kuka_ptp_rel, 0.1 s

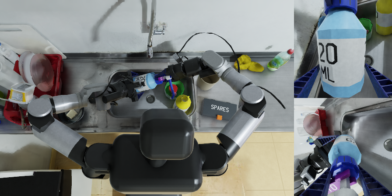R joints -91 -65 89 -78 13 -57 90, 425 -35 274, 0 87 -50, -1 -50 -87, 56. L joints -84 82 -90 -127 42 20 73, 421 67 216, 48 -64 -60, -87 -25 -43, 102. Camera -18 29 1218, 33 0 -94, -1 -100 0

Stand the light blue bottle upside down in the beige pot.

R: GRIP(15.4)
L: PTP_REL {A1 0.92, A2 0.20, A3 0.12, A4 0.49, A5 -0.61, A6 -1.58, A7 -0.02}
L: GRIP(103.3)
